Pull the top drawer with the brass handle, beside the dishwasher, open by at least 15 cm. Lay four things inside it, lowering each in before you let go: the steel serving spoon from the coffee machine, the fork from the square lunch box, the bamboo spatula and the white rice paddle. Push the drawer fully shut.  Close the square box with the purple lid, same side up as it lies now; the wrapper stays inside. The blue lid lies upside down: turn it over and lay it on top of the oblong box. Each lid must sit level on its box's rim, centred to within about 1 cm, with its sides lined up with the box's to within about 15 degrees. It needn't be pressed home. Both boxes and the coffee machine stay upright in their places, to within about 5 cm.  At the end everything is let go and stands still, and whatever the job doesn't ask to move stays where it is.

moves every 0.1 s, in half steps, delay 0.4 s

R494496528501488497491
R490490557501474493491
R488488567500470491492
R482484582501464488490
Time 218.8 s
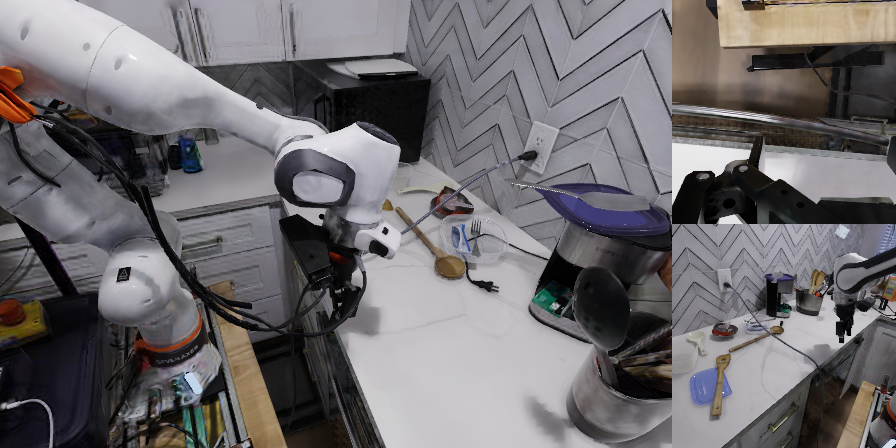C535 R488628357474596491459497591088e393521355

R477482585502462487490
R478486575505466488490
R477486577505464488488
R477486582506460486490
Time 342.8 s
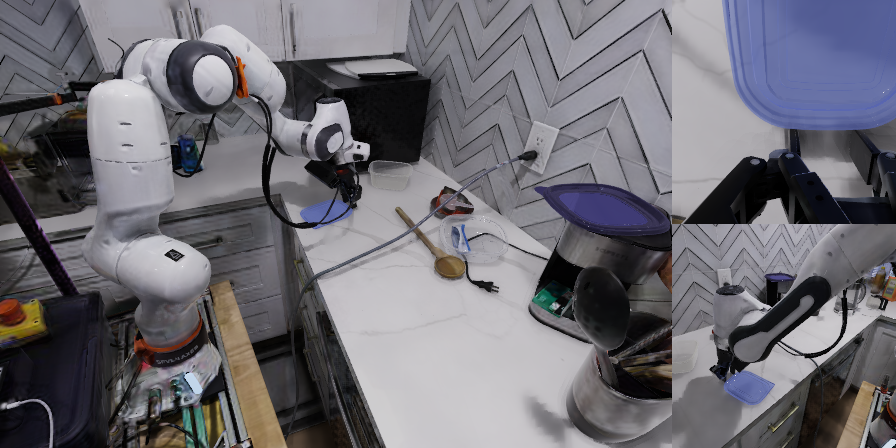C535 R507647485516598509445502584042e431529397

R437494465507480496500
R453494475507484496500
R471492484507488496500
R491460496506492495500
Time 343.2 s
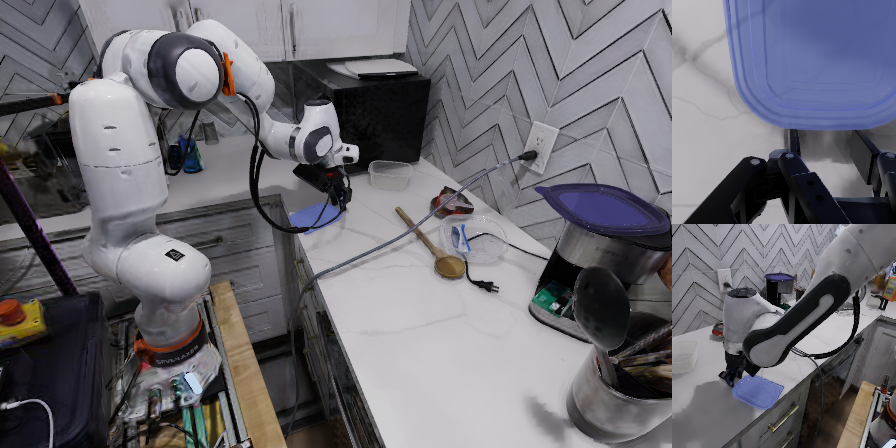C535 R498647480515598510439501579042e427526391

R504430507503492494500
R497424508497488481500
R488428504487486471500
R478448500482486462500
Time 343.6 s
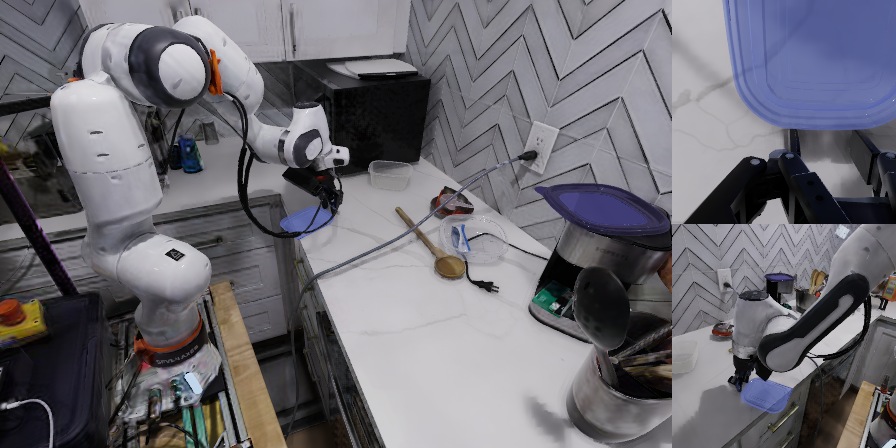C535 R491647476515598511434501575042e424523385

R468466499480486458500
R467480497480486458500
R465488494479486459500
R466488491479486459500
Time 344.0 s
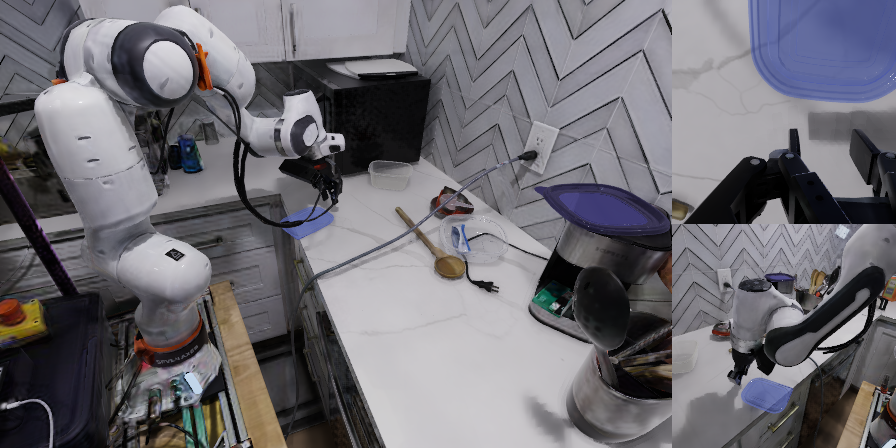C535 R492638477524597509430511570042e421522381

R466486491478484458500
R462486488479484457500
R459486487479484459500
R452490482479484459500
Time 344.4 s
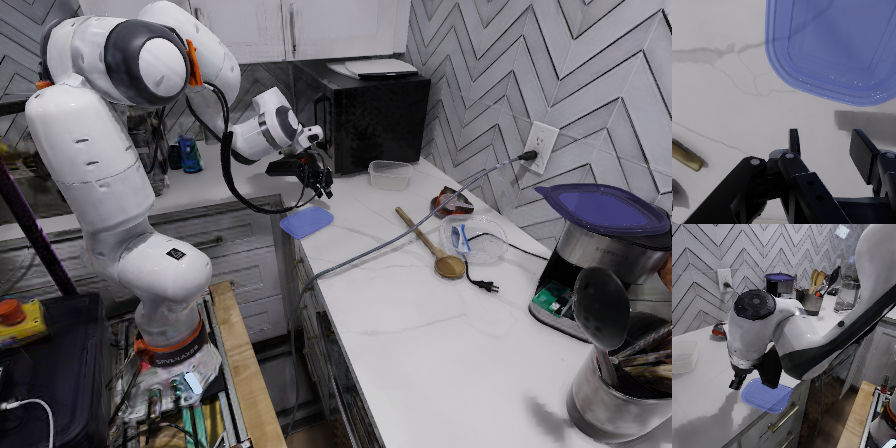C535 R488634477545589500430536562042e418521379

R447490480479484459500
R437496474476482458500
R430500469476482458500
R420506460475482461500
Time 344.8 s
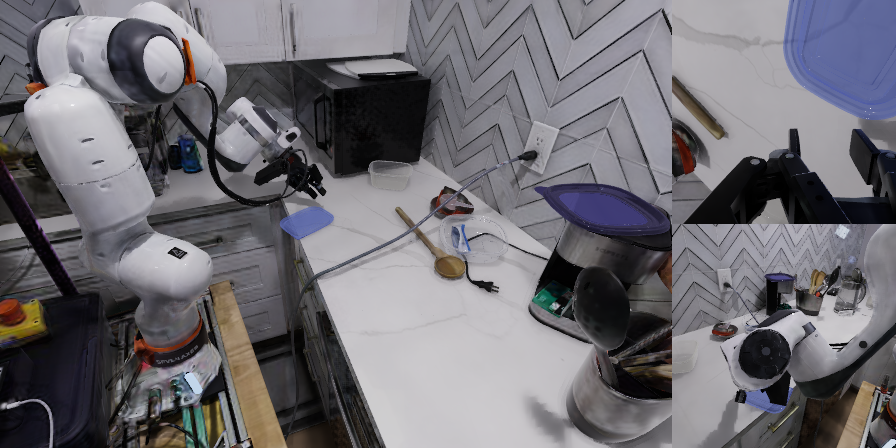C535 R483632475567574493437561548042e415521380

R414512457474482464500
R433514467480486474500
R433516467480488474495
R431518464478488471495
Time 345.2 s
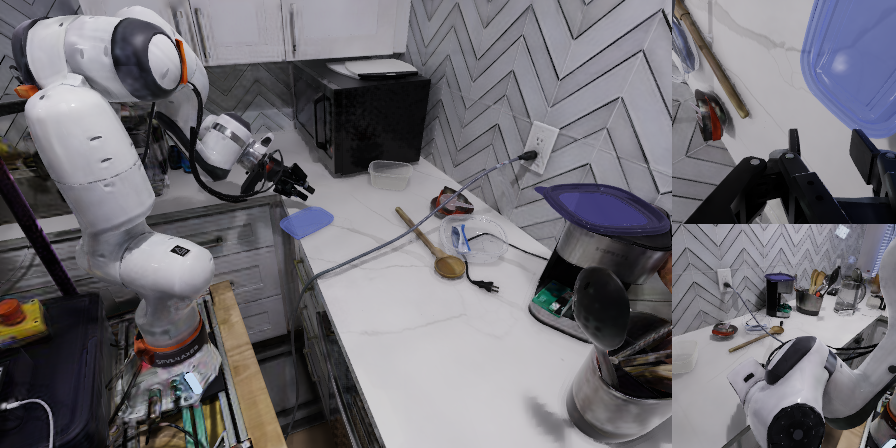C535 R475631472581558491448578536042e412521381

R444518471482490478500
R432522470480486474500
R428522466478486471500
R439520471481488476500
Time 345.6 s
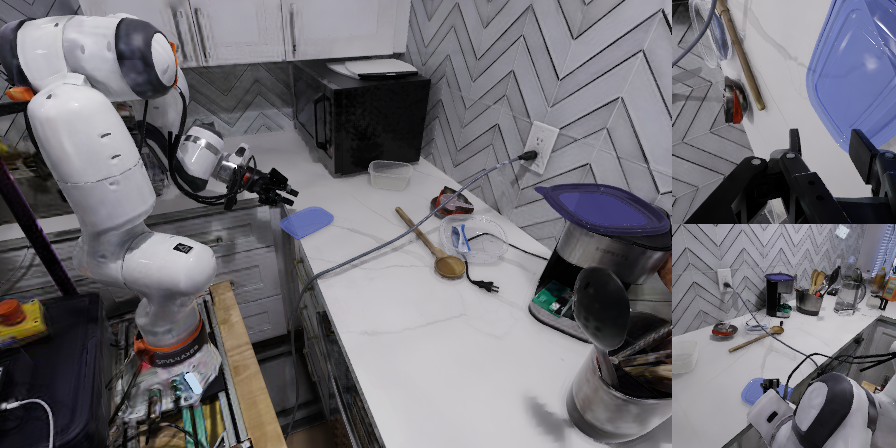C535 R464630465591541491462590522037e409521383

R438536472480486474500
R446544474481486472500
R459544478483488477500
R474556489488490481500
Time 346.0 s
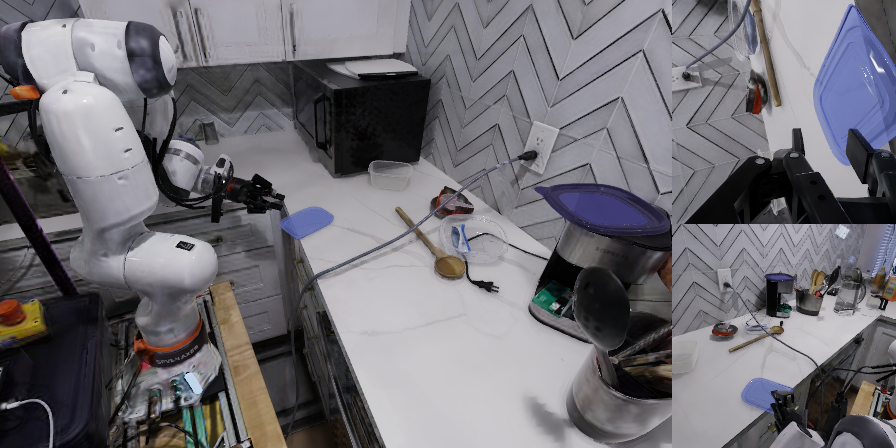C535 R454631460596526493475596511037e407523388

R489560497492492484500
R500558500495494487500
R501556502494494489500
R497550504496496493500
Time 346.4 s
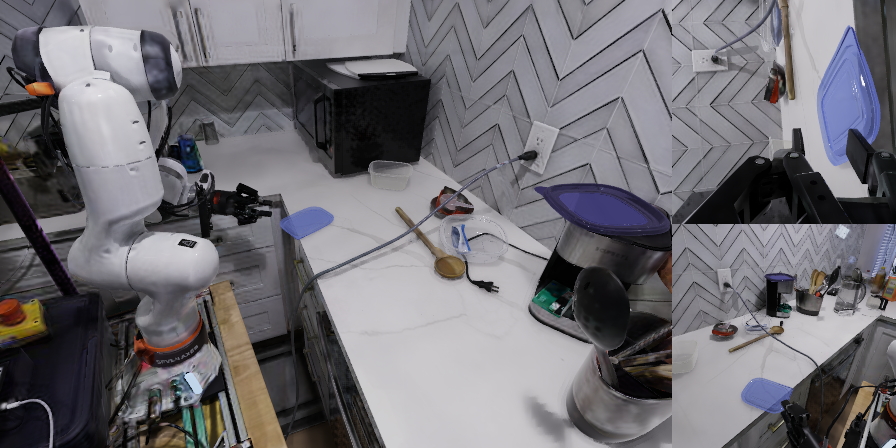C535 R448633457599514497487599503037e405525395

R497544504496498493500
R497540504497498495500
R497538504497498495500
R497538504
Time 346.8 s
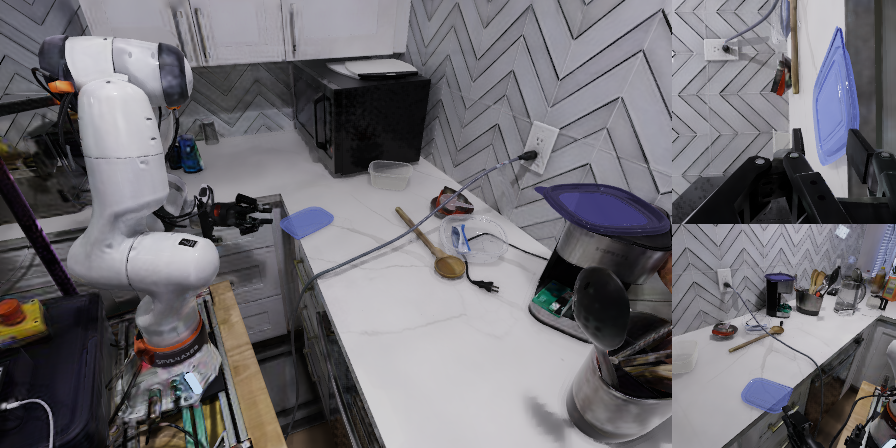C535 R449639456600505502495600501037e405530405

R497536504496500497500
R496530502
R496524502
R496520500
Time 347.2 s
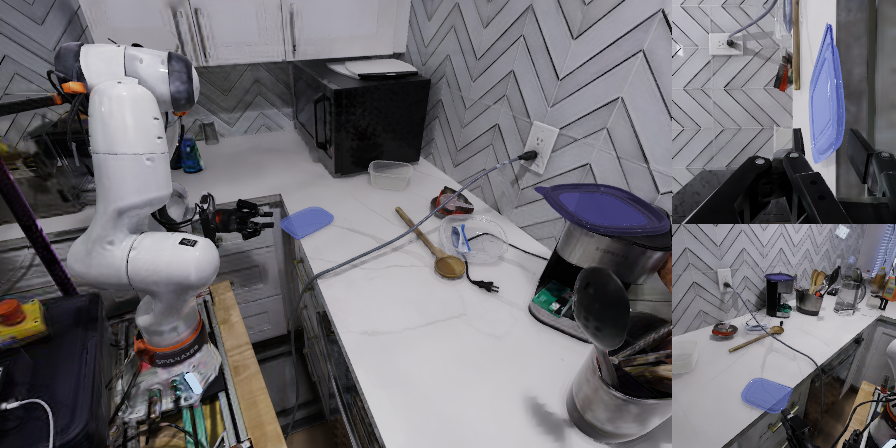C535 R449643457600501504499600501037e406534411

R496518500
R496516500
R496518497
R496516497
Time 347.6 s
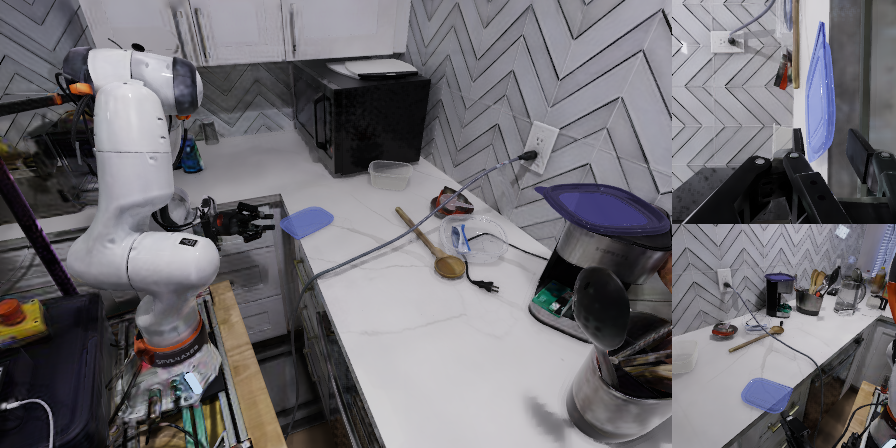C535 R449644457600500504500600501037e406535413

R496514497
R499510498
R499506498
hold
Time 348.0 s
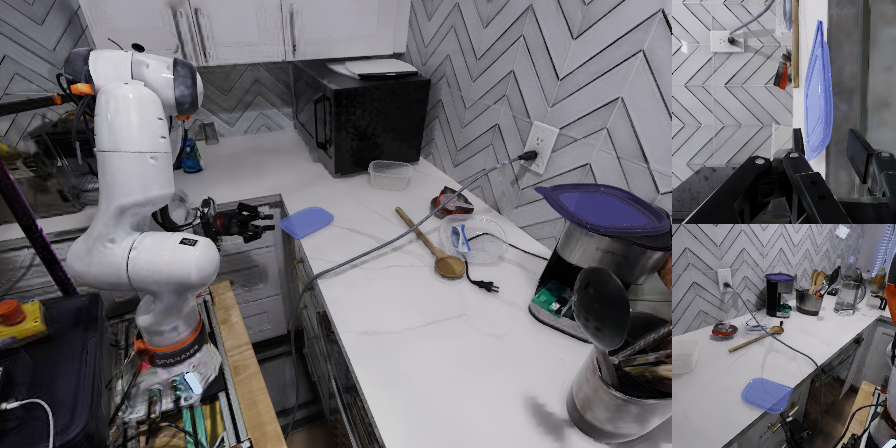C535 R449645457600500504500600500037e405536414

hold
hold
R500500496
hold
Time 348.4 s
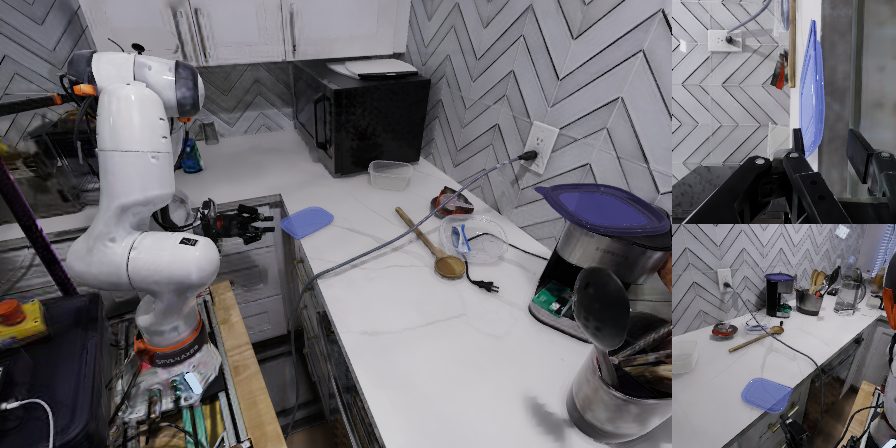C535 R449646458600500504500600499037e405537415

hold
hold
hold
hold
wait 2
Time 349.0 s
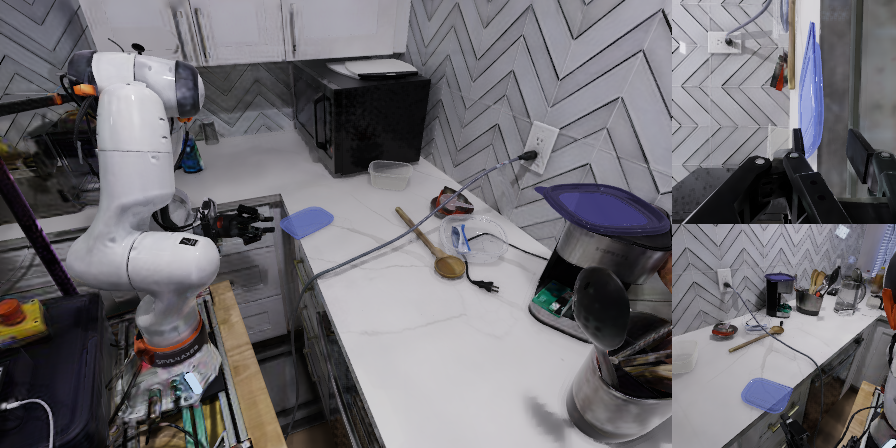C535 R449647457600500503500600499037e405537415

R518496500
R537496501502502499500
R550496501
R558498503
R546500505
R530500502
R515500503
R508498503497494499500
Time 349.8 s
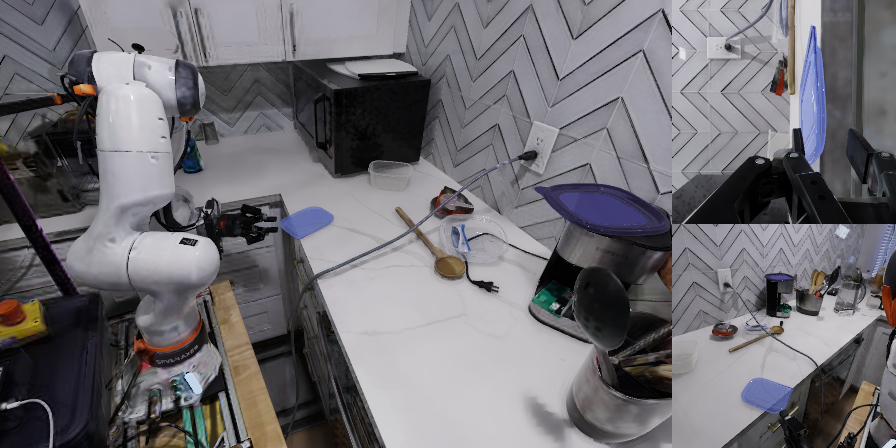C535 R452646457600500501500600500037e406537415

R506498503497494499463
R506498503497494499463
R506498503498496501466
R505498502498498501476
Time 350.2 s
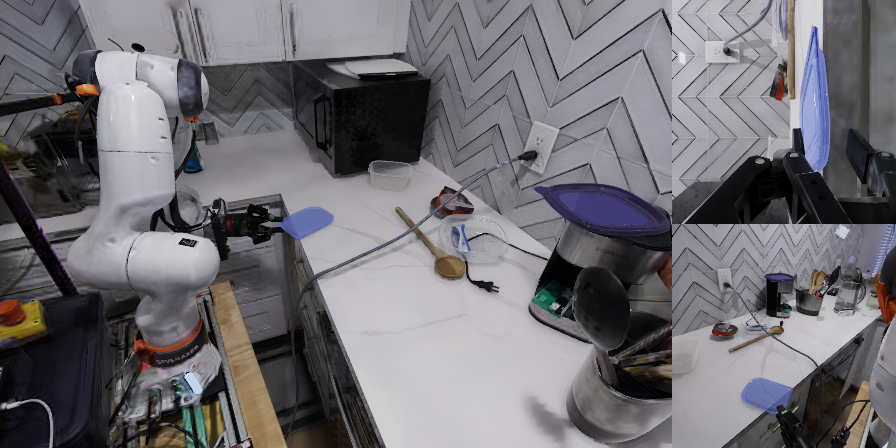C535 R456647457600500500500600501037e408536415

R503498501498498501486
R501498502500500500491
R498500501500500500491
R498500501500500500491
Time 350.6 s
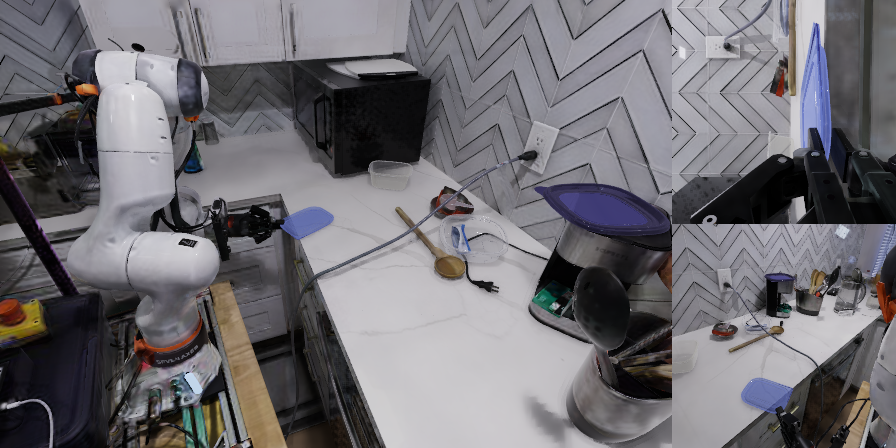C535 R457647457600500502500600500012e408536414

hold
hold
hold
hold
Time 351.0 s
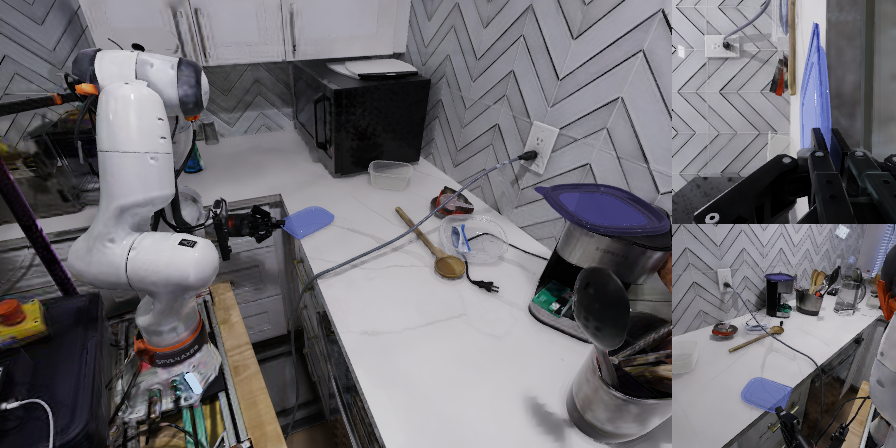C535 R457646457600500502500600500009e408535413

R504480503
R508460503
R511442503
R513430502
R509446500
R504466498
R501486497
R500498496
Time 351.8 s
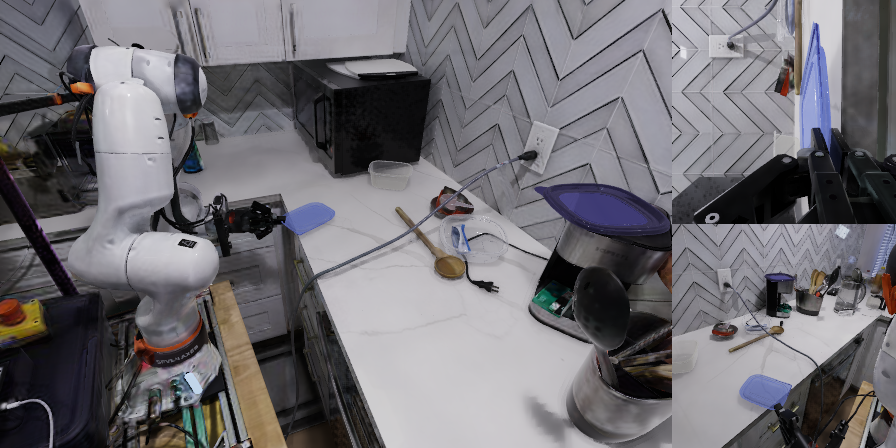C535 R458641458600500502500600501009e408533410

R499502498
R499504498
hold
hold
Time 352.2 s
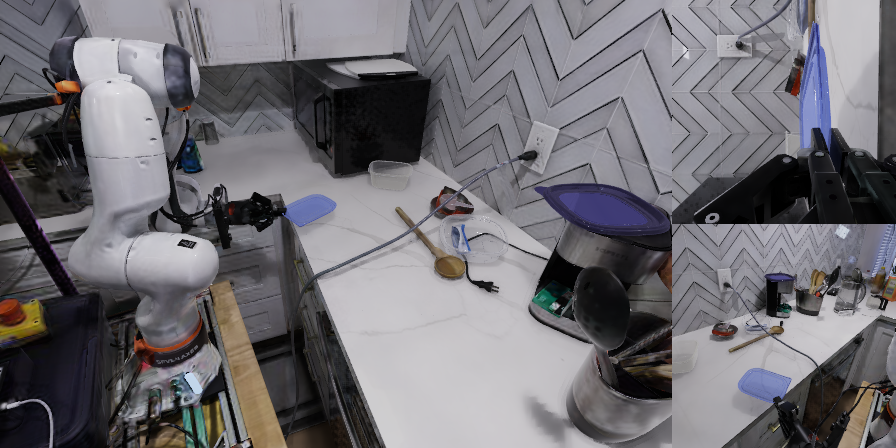C535 R459636458600500502500600501009e408530405

hold
hold
R510482506482498500491
R521466514466496500491
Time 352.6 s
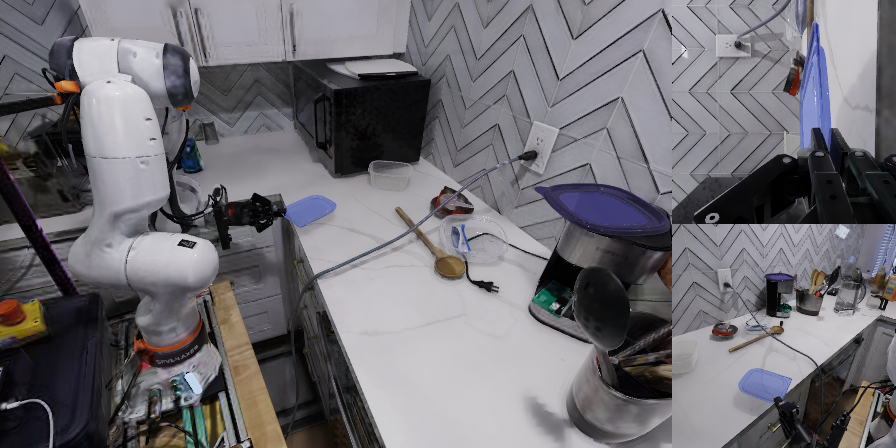C535 R459636458600500502500600500009e408530404

R530450518454494499491
R535442520451492501491
R538442516448492500491
R538444516446490501491
R540448515445490499491
R541454517444490498491
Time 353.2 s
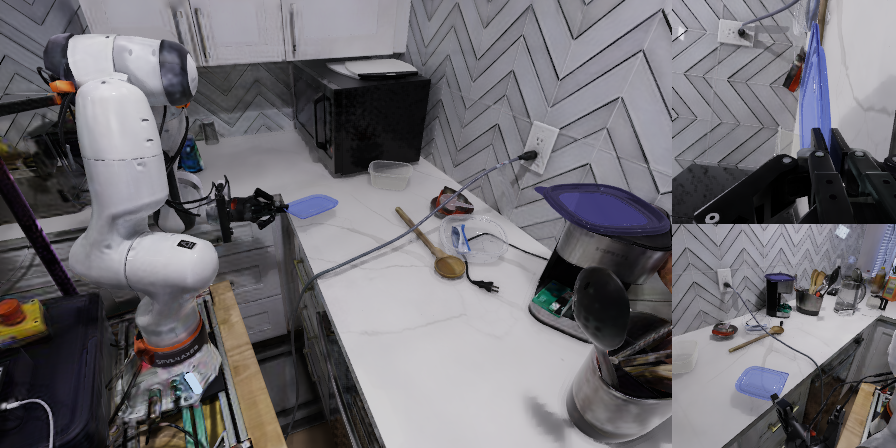C535 R462632461600501505500598480009e409527400

R542460516446490497491
R543466518446490497491
R544472520446490497491
R544476520447490494491
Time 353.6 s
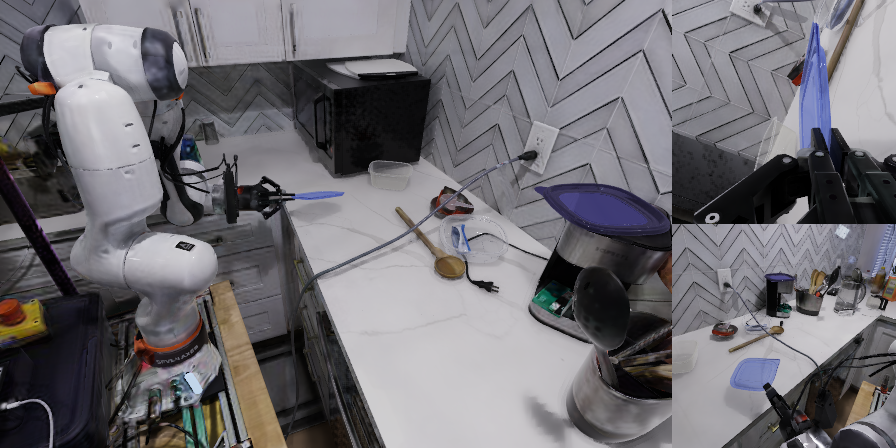C535 R467624464600503509502588453009e409524391

R545478521447490494491
R547482521447490494491
R548482522447490494491
R548482522447490494491
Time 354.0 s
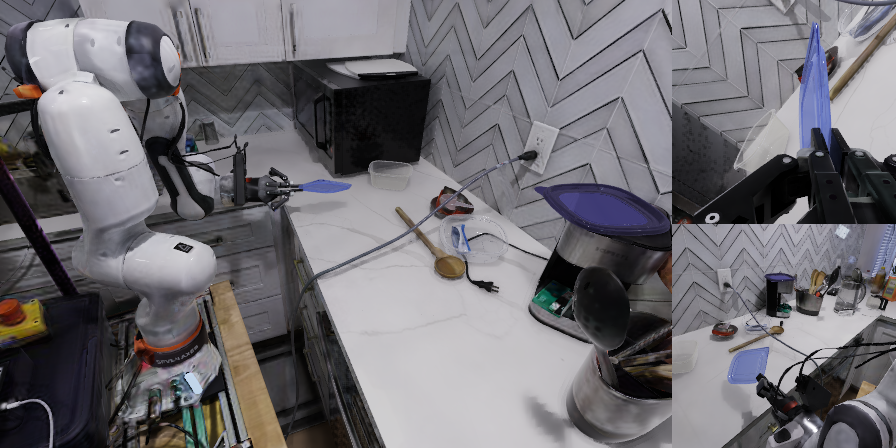C535 R473619467599503514507572430009e410522385

R547482525449490493491
R546482528449490493491
R548482531449490493491
R549484533449490493491
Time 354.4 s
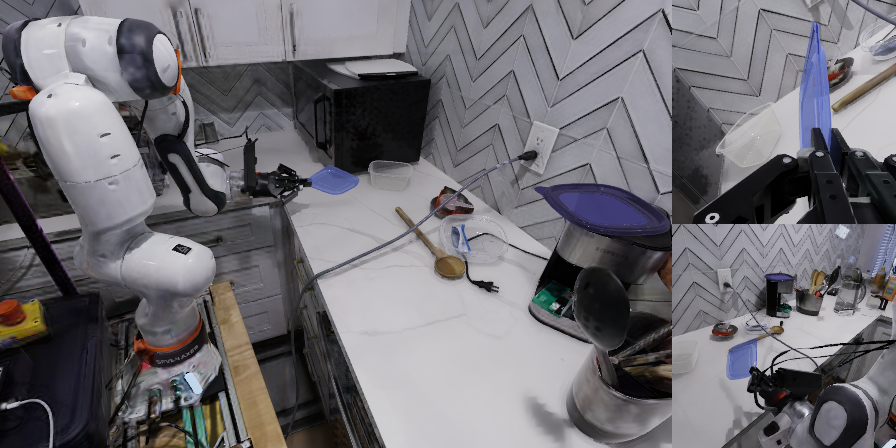C535 R480617470598504518514548414009e410521382

R551484537449490493491
R550486539449490493491
R552488543450490490491
R551488545450490490491
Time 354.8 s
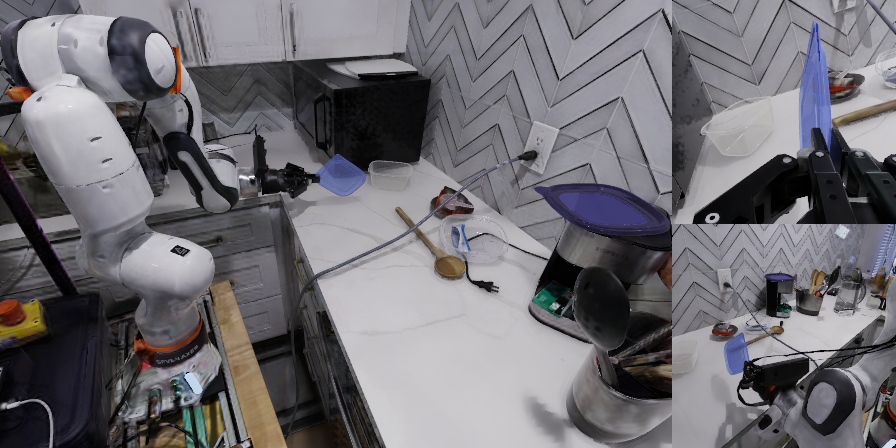C535 R485615473597506522520525405009e411521380

R552492547451490488491
R554496551451490488491
R556502554451490488491
R556508559451492488491
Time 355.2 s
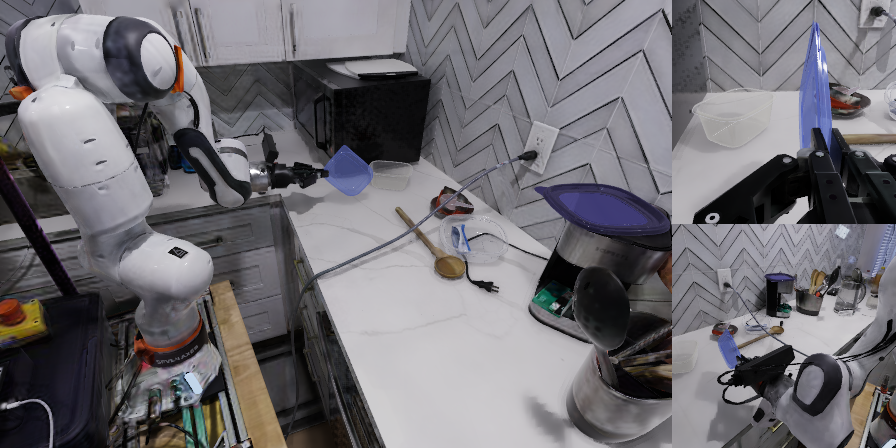C535 R491613477596508526527497404009e412520379

R557512561450492486491
R557514565451490485491
R558516567450490483491
R559516566450490483491
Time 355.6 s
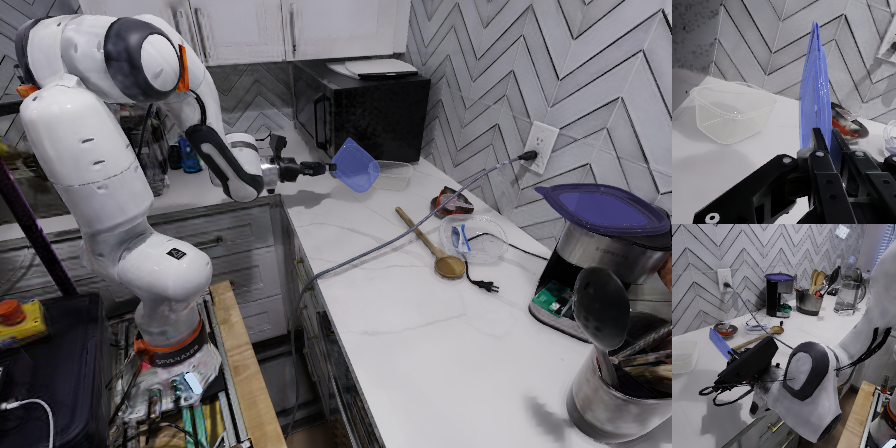C535 R498610483595508531532466411009e415521380

R559516566450490483491
R559516569451490485491
R559516569451488485491
R559516569451488485491
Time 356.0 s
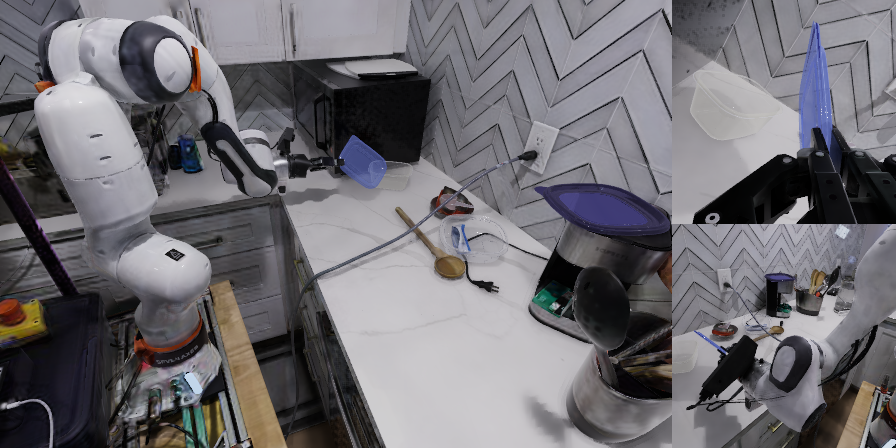C535 R503610489594508534532444424009e417522384

R560518568452488482491
R560520568452490482491
R561526569452490482491
R562530571450490481491
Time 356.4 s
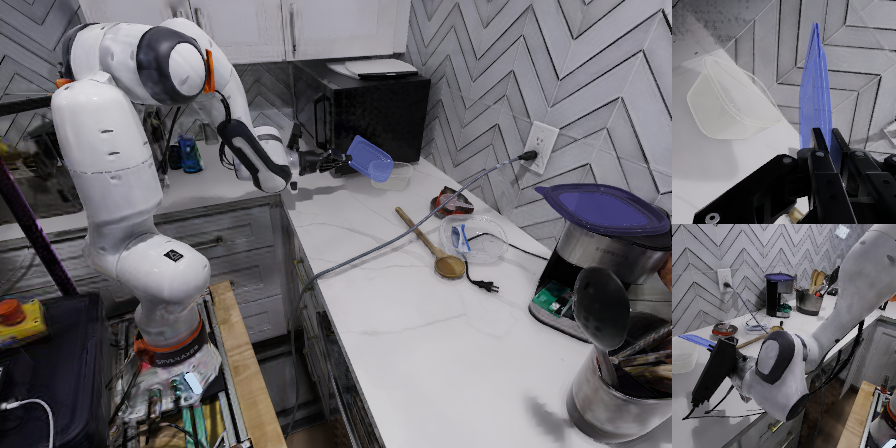C535 R510610497592509538530421447009e421524390

R567536571452490482491
R565538568457492482491
R558538558467494484491
R550538553473496487491
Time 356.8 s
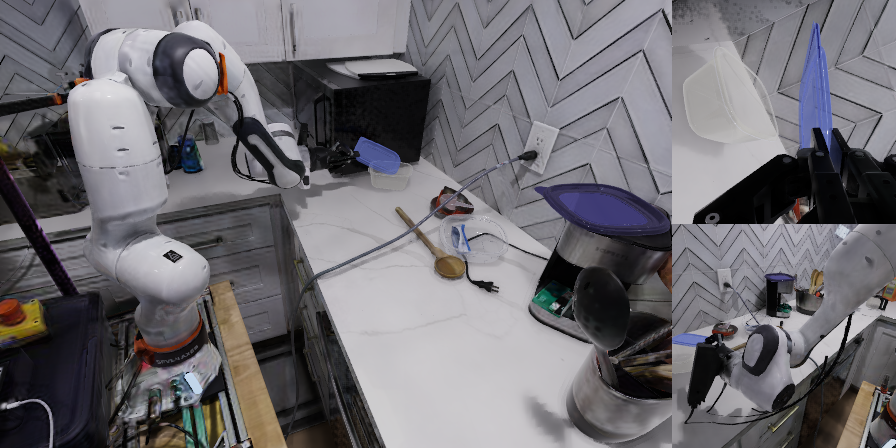C535 R517610504590511541524407471009e425527394

R542538546479498491491
R538534541485498492491
R535530536487498493491
R530528532490498494491
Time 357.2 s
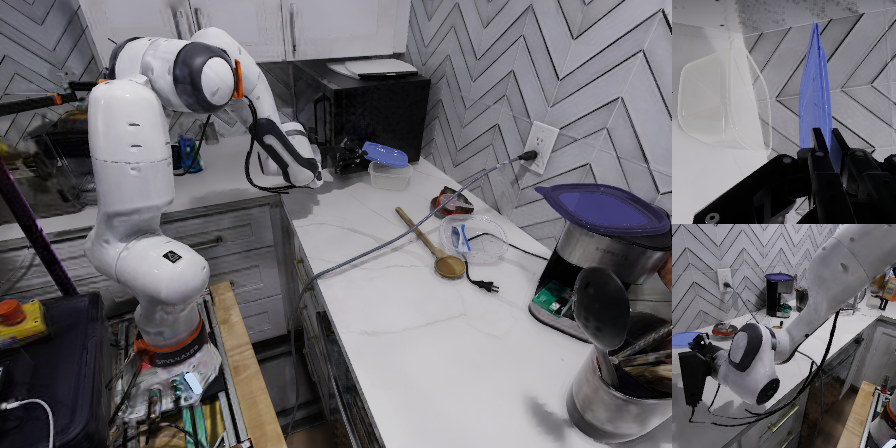C535 R523613510590511543517402490009e429530399

R529528530491500496491
R528528528491500496491
R528528528491500496491
R524526524494500497491
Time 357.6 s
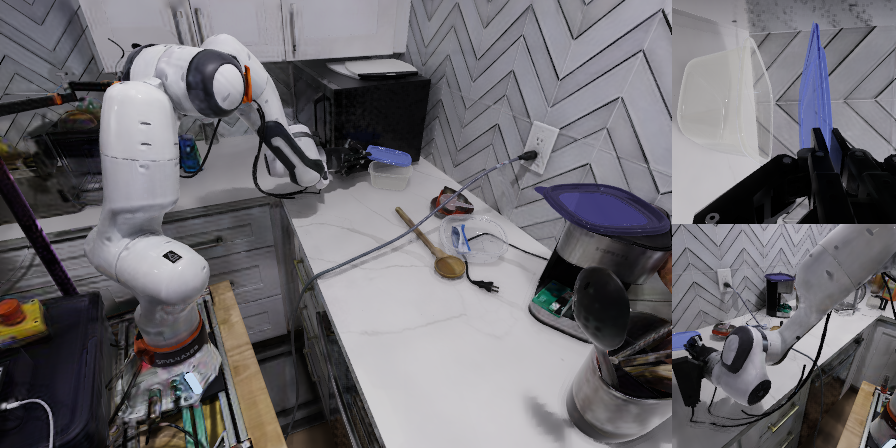C535 R527615514590511543512401500009e432533404

R520522521
R516520518
R514518518
R513518516
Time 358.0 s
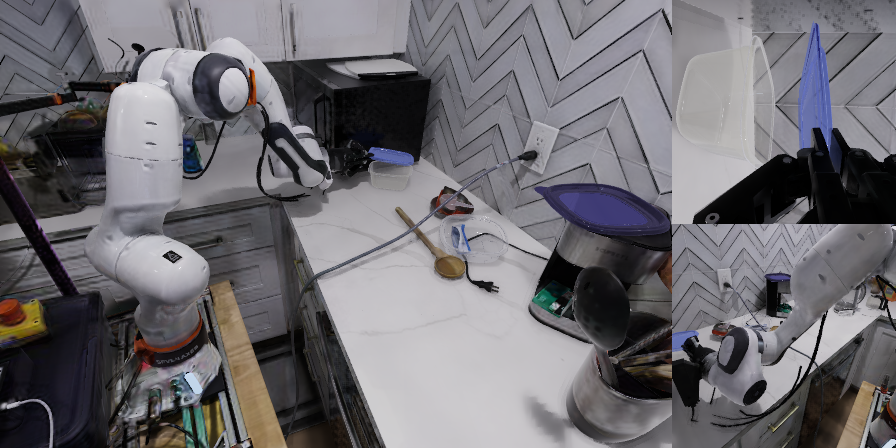C535 R528617515590511543510401504009e433534405

R513518516
R512516514
R508512511
R502506508
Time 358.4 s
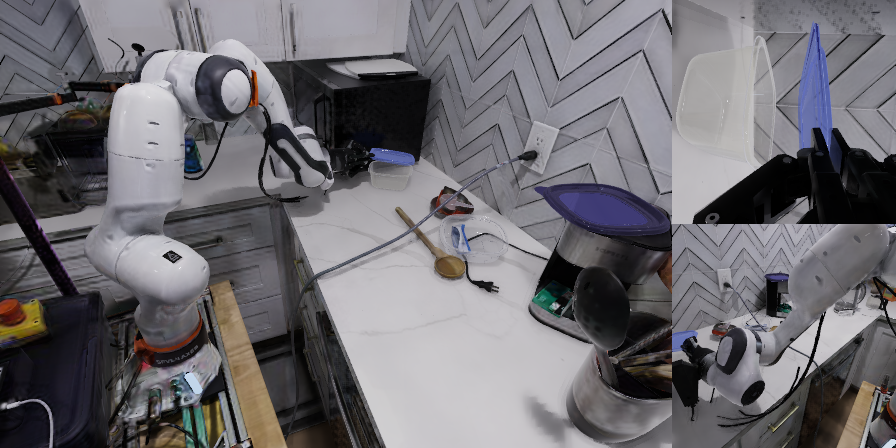C535 R529617516590511543509401505009e434535407

R497500504
R496496500
R495496498
R495496496
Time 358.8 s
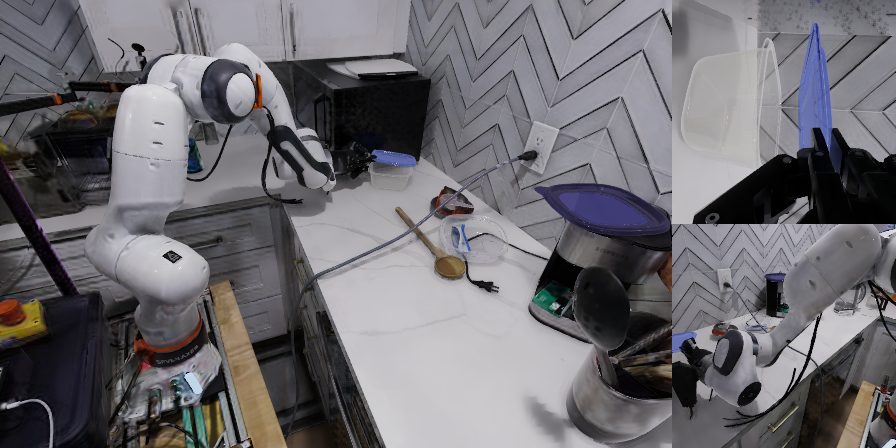C535 R531620517590511542509401506009e435537408

R497496495
R497498495
R499498494
R497498495
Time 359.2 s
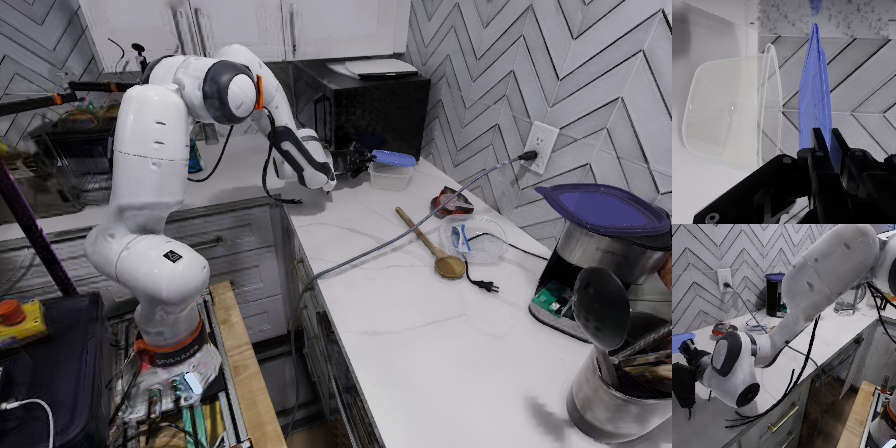C535 R531620518590511543509401506009e435537409

R497498495
R497498495
R497504495
R496510493
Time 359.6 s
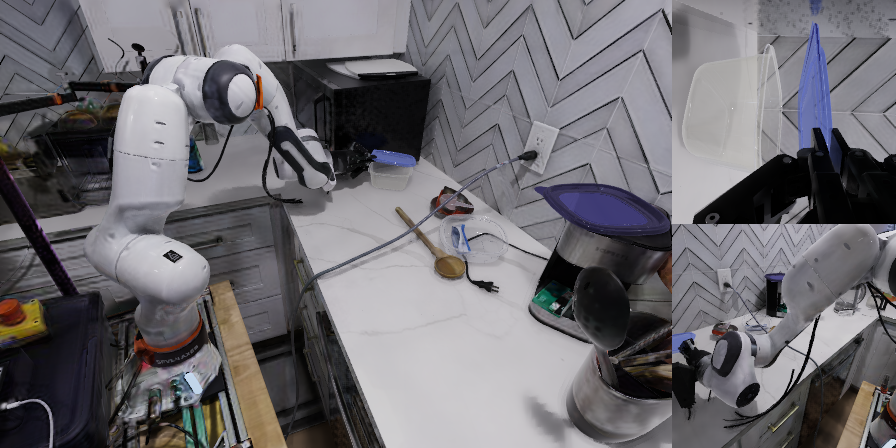C535 R531620518590511543509401505009e435537409

R496516493
R497516495
R498518496
R499518498
R502518499
R502516499
R503512501
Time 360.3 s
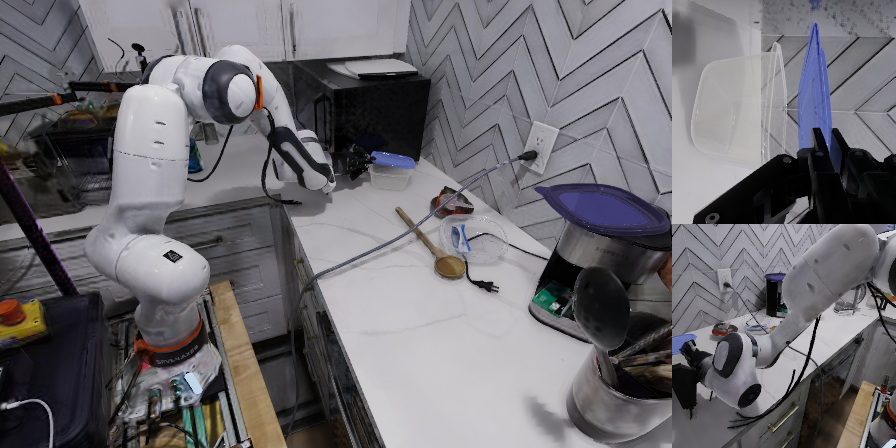C535 R530621517590511543510401505009e435537409

R504510503
R504508503
R504508503
R504508503
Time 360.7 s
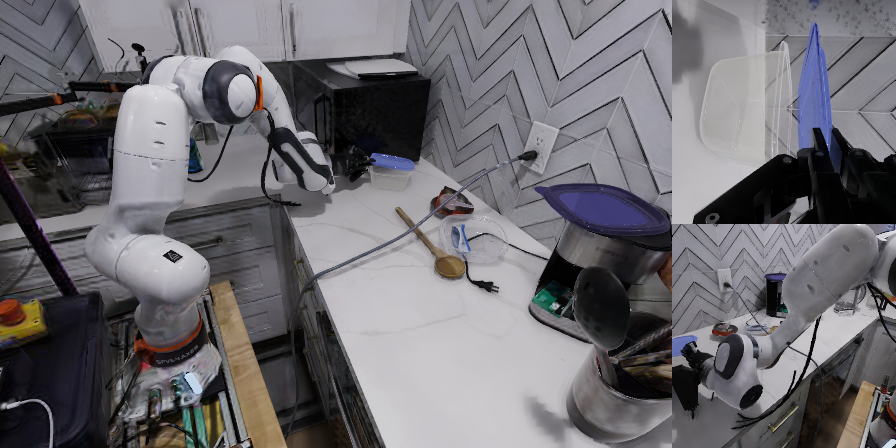C535 R530623517589512543511401505009e435537409

R504506503
R504504503
R502500504
R502498504
R502496504
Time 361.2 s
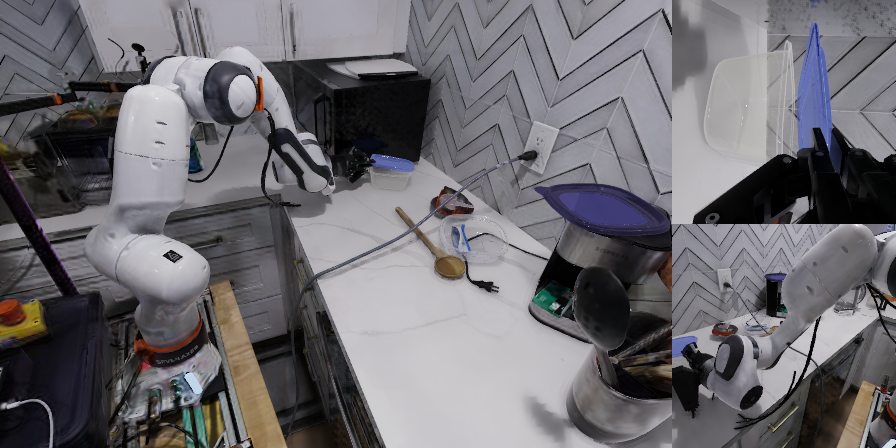C535 R530624517590512543510401505009e435538410

R502496504
R502498504
hold
hold
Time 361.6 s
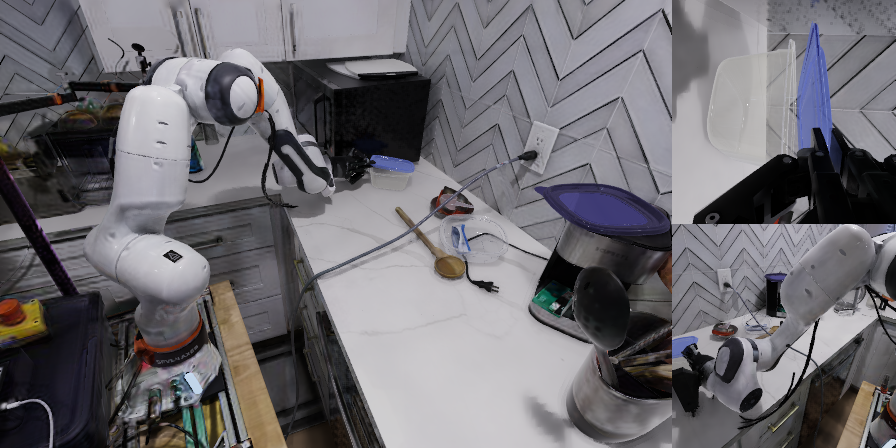C535 R530624517590511543509401505009e435538410

hold
hold
R500502500500500500514
R500500500500500500513
